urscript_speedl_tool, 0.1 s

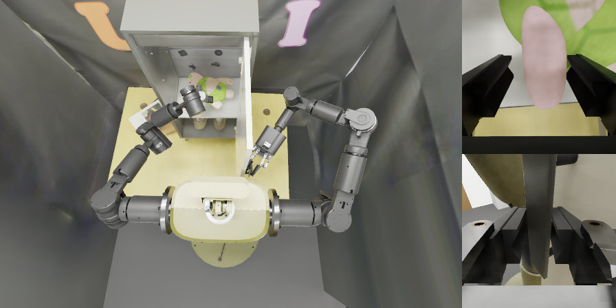R 93 901 217, -55 27 -79, -82 0 57, 20. L -138 997 617, 3 90 44, 100 0 -7, 50. Camera 1421, 1 95 31, 100 -1 0

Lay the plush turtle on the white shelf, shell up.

speedl(in_tool([0.000, 0.000, 0.000, 0.00, 0.00, 0.00]), a=5) # right
rq_move(202) # right
speedl(in_tool([-0.022, 0.001, -0.052, 0.02, 0.02, 0.04]), a=5) # left
rq_move(52) # left
